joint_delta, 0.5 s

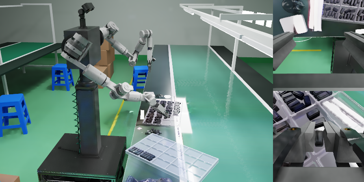R joints 144 -98 -133 -27 47 26 -14, 561 91 34, 46 55 -70, 76 -65 -1, 13. L joints 49 67 -84 -111 -49 139 -49, 400 481 299, 2 -1 -100, -1 -100 1, 74. Camera 511 -1775 923, -10 93 -34, 99 10 0

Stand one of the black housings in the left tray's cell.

R501494500506480498518515 L502498498500500499502500
